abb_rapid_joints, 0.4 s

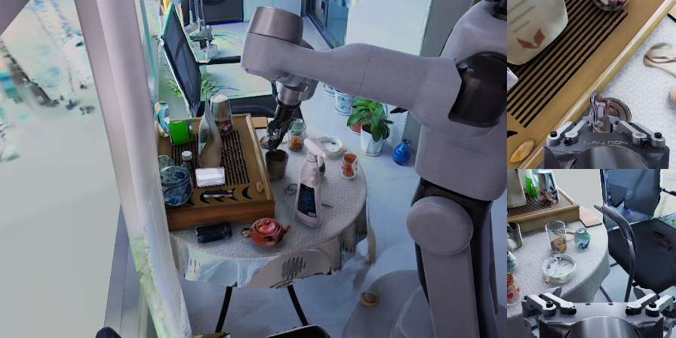R joints -108 80 72 135 13 -33 -46, 296 -322 150, 77 23 -59, 28 -96 -1, 101. L joints 137 66 -88 -98 -161 14 -56, 501 48 110, 26 -2 -97, -9 -100 0, 20. Camera -102 963 867, 47 -64 -61, -81 -59 -1
T_ROB_R: MoveAbsJ [-108.1,79.9,72.2,134.8,13.0,-33.0,-46.2], vmax, fine, tool0;
T_ROB_R: g_MoveTo 101.0;
T_ROB_L: MoveAbsJ [137.3,66.2,-88.4,-98.1,-160.9,13.7,-56.2], vmax, fine, tool0;
T_ROB_L: g_MoveTo 20.1;

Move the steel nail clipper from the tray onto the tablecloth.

T_ROB_L: MoveAbsJ [144.3,73.6,-97.0,-93.2,-162.7,6.2,-65.4], vmax, fine, tool0;
T_ROB_L: g_MoveTo 0.0;
